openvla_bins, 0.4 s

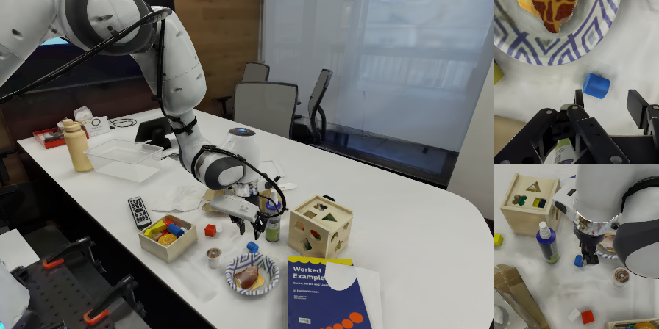R 8 215 899, 6 87 48, -87 -19 46, 48. Camera 669, -1 -90 -44

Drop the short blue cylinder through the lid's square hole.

131 130 132 131 173 150 139
